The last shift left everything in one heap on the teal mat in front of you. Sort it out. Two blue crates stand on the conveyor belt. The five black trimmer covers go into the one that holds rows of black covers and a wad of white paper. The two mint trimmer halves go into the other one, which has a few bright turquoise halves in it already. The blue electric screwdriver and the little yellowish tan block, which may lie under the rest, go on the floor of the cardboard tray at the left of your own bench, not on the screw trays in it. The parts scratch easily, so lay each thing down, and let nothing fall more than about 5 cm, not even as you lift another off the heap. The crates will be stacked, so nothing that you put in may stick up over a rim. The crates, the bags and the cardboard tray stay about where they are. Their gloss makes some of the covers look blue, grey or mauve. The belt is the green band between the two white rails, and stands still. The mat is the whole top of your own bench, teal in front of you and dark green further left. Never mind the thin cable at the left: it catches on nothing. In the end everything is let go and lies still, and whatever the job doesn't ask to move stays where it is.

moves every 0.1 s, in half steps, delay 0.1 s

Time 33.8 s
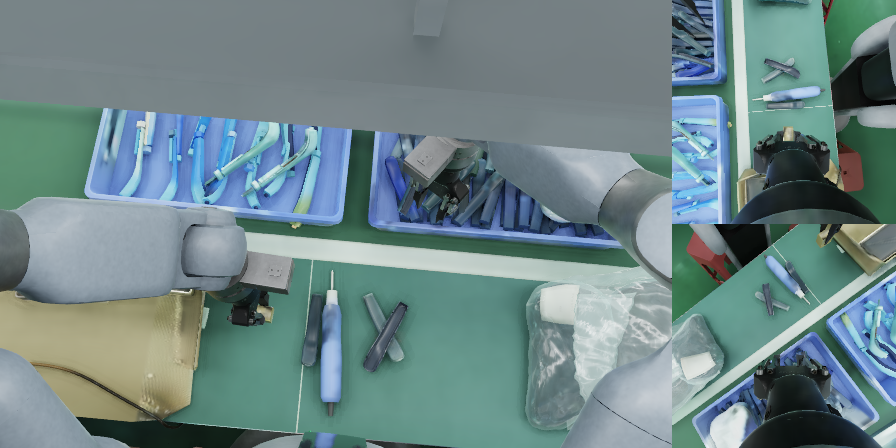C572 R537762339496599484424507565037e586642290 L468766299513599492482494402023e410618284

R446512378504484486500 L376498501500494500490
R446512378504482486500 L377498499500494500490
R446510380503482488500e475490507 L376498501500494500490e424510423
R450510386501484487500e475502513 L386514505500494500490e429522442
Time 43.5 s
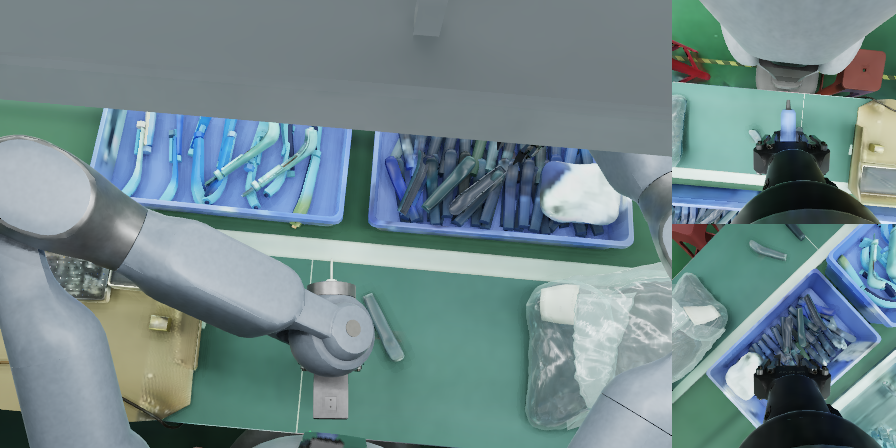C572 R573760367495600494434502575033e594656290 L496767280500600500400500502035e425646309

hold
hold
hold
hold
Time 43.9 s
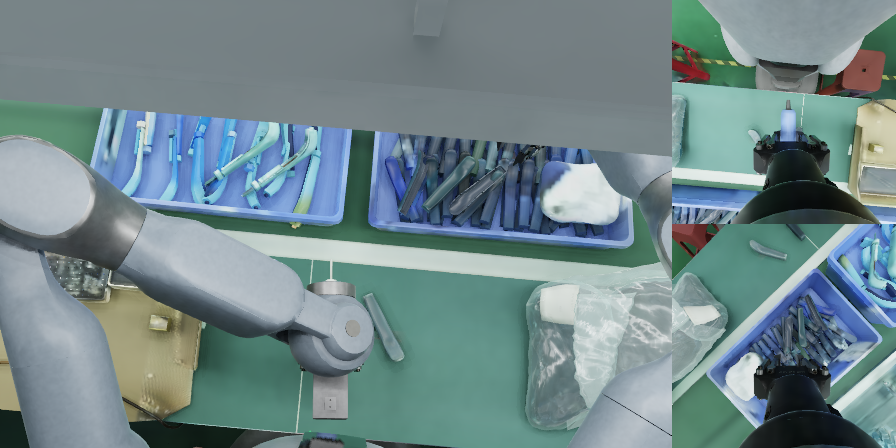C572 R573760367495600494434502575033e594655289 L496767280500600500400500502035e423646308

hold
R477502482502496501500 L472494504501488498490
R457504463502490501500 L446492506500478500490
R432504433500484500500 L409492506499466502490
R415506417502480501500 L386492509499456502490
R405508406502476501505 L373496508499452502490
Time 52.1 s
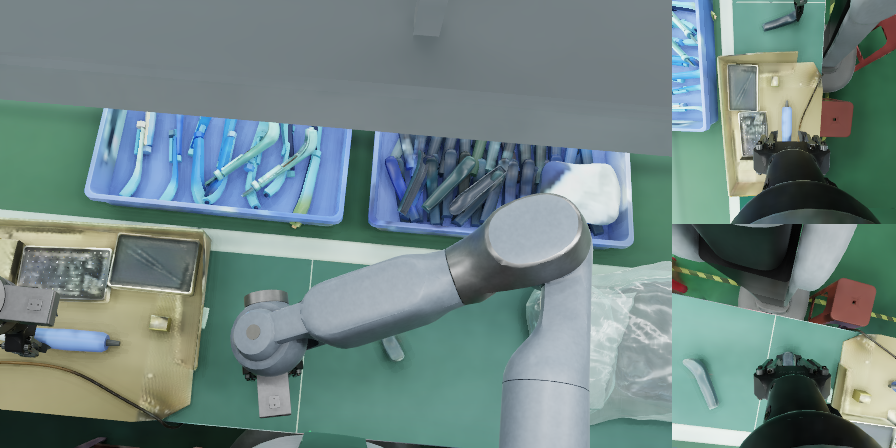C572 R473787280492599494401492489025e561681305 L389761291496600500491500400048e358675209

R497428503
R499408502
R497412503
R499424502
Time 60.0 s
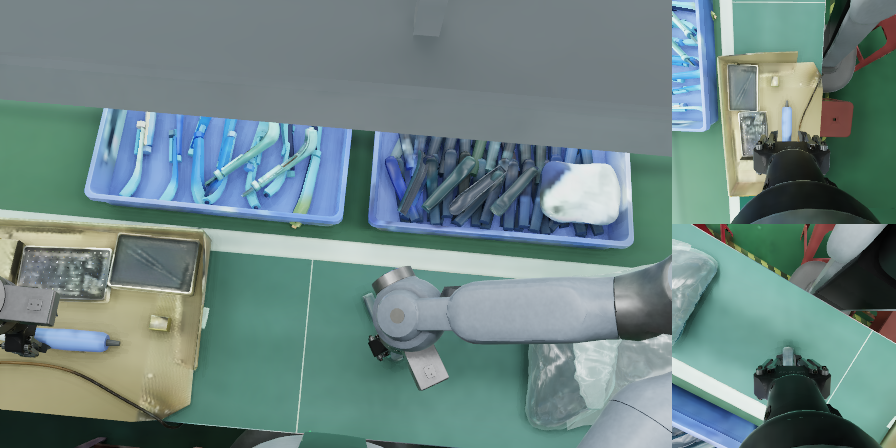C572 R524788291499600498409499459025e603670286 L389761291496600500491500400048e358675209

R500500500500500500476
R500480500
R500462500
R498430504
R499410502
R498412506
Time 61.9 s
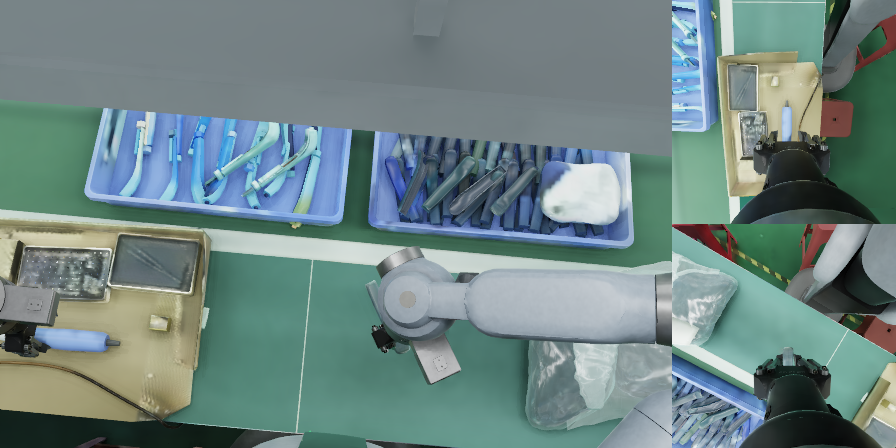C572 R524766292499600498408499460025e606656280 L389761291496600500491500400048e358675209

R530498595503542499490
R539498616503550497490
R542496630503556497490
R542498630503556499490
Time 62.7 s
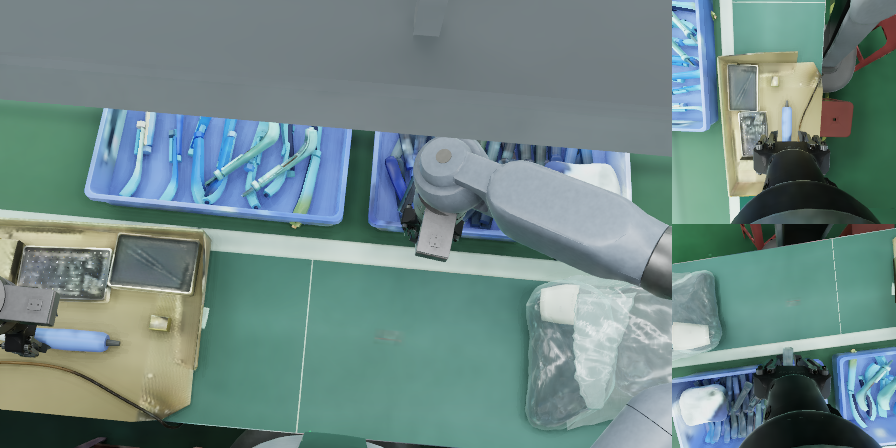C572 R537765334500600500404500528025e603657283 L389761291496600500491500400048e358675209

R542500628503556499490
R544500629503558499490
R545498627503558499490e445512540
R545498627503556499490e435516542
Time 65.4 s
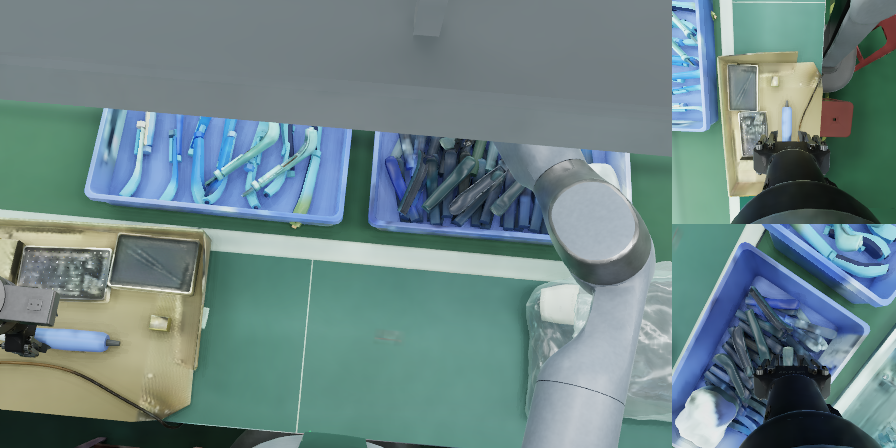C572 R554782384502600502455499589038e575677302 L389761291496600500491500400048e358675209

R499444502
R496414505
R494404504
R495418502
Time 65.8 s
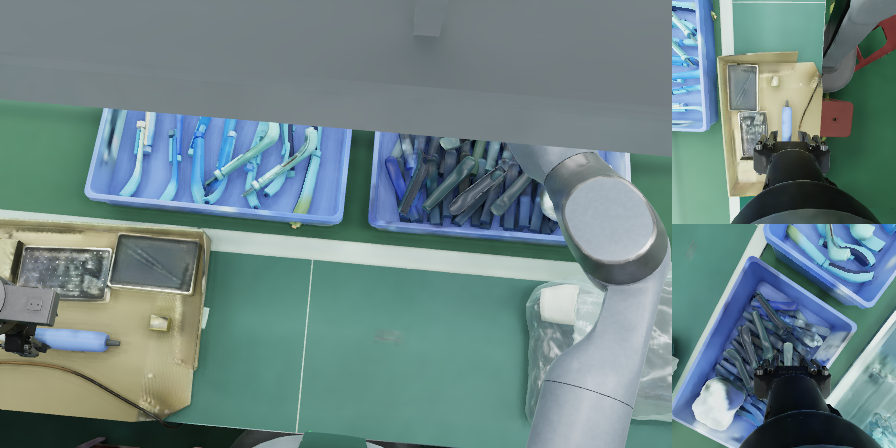C572 R555770384503600502455500589038e577671301 L389761291496600500491500400048e358675209

R495436502
R496468498
R496488500
R497498497
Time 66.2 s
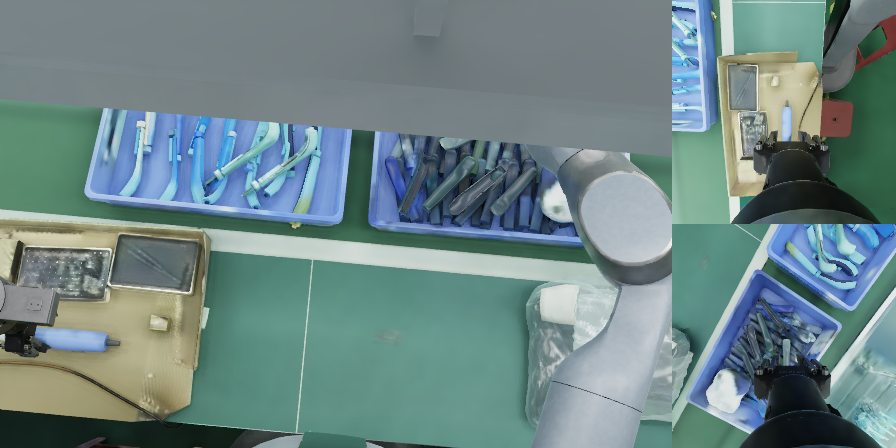C572 R555760385502600503455499589038e578666300 L389761291496600500491500400048e358675209

R497498497
R496498498
R496498498
hold
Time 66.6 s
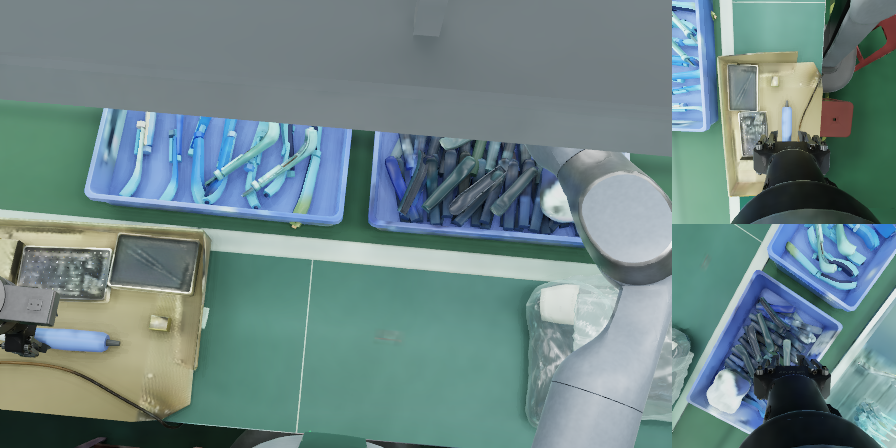C572 R554760385502600502455499589038e578665300 L389761291496600500491500400048e358675209

hold
hold
hold
hold
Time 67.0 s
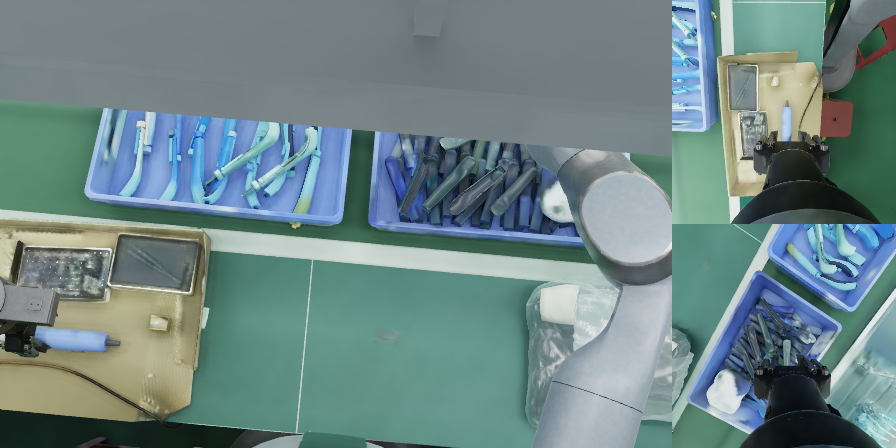C572 R554760384502600502455499589038e578665300 L389761291496600500491500400048e358675209

hold
hold
hold
hold
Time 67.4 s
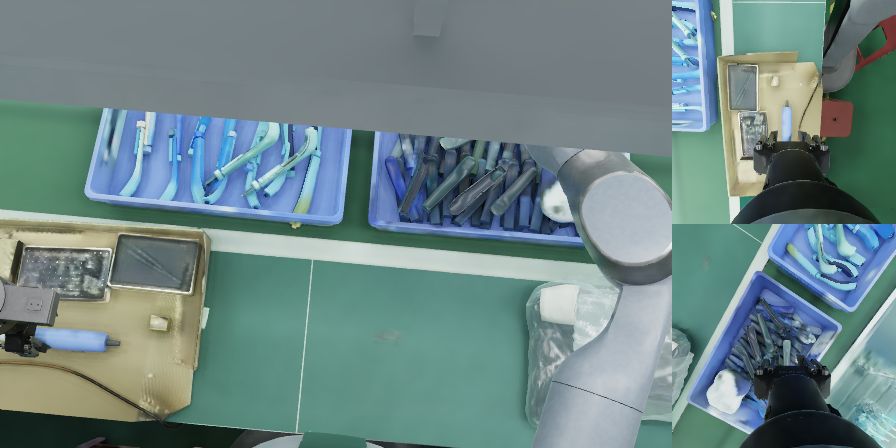C572 R554760384502600502455499589038e578665300 L389761291496600500491500400048e358675209

hold
hold
hold
hold
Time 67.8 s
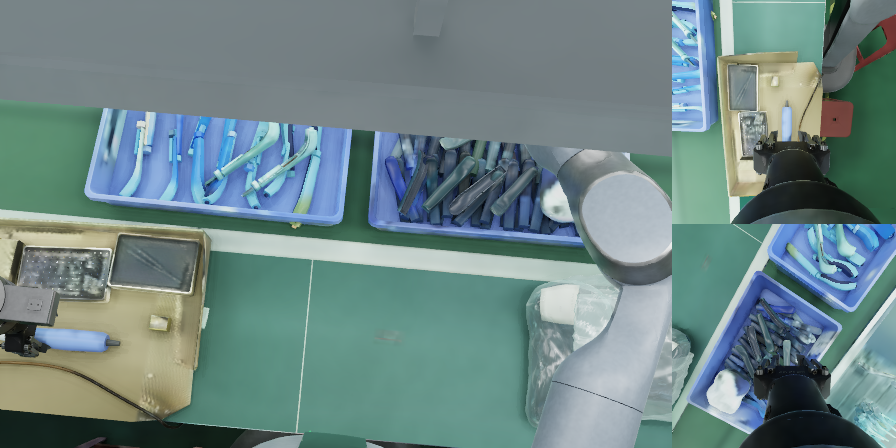C572 R554760384502600502455499589038e578665300 L389761291496600500491500400048e358675209

done
